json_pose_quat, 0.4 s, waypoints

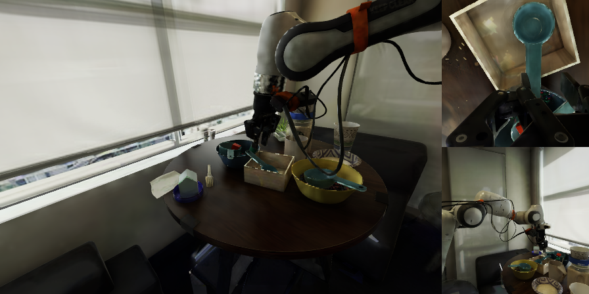R 694 83 124, 15 0 -99, 16 99 2, 41. Camera 373 545 350, 69 -62 -38, -69 -72 -8
{"arm": {"position": [0.694, 0.083, 0.124], "rotation": [0.077, 0.079, 0.994, 0.004], "gripper": 0.041}}

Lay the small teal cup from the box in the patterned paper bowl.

{"arm": {"position": [0.692, 0.080, 0.053], "rotation": [0.081, 0.086, 0.993, 0.012], "gripper": 0.040}}
